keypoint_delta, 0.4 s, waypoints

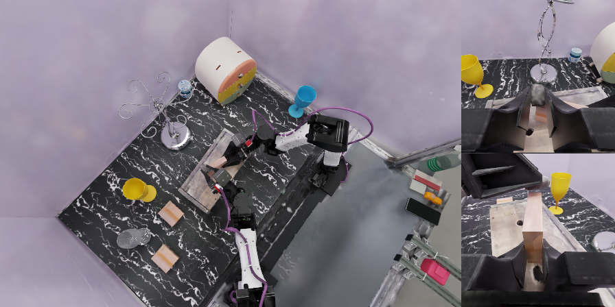R -24 888 218, -84 -8 -54, -54 0 84, 21. L -78 810 178, -73 -4 68, 68 -4 73, 23. Camera 1056, 1 96 28, 100 -1 0

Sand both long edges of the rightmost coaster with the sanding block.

R499499501491502516513502480 L500500500484507483516504517
